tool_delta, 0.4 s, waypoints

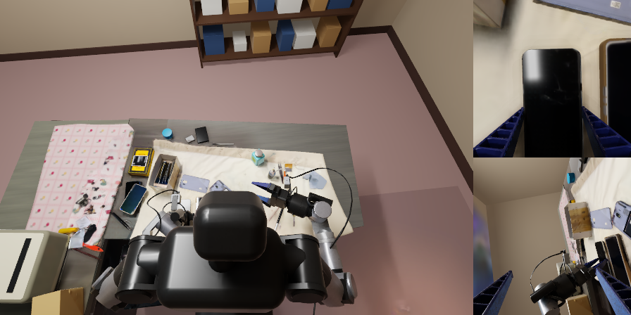R 72 1013 328, -88 12 46, 4 98 -17, 103. L -271 1223 266, -1 91 41, 100 0 4, 71. Camera 1243, 0 90 43, 100 0 0

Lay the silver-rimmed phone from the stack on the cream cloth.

R500500500500500500501 L499500503500500500513
